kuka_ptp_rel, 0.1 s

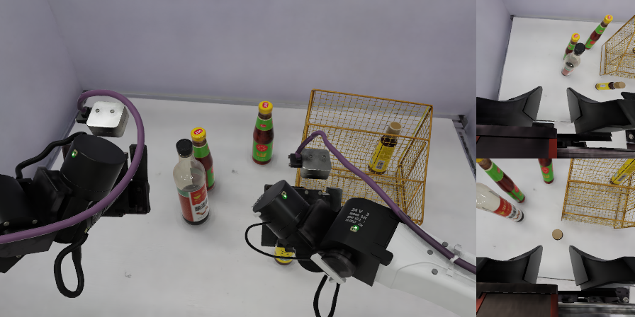R joints 60 79 71 -49 38 47, 231 -64 196, 75 8 -66, 6 -100 -4, 59. L joints -44 54 72 -59 -37 -29, 226 215 288, 85 2 -53, 4 -100 3, 54. Camera -107 -1 777, 64 7 -77, 10 -100 0

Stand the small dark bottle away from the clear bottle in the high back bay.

R: PTP_REL {A1 0.15, A2 -0.03, A3 -0.27, A4 0.10, A5 0.08, A6 -0.03}
R: GRIP(60.5)
L: PTP_REL {A1 -0.05, A2 -0.09, A3 0.01, A4 0.02, A5 -0.08, A6 -0.03}
L: GRIP(54.3)
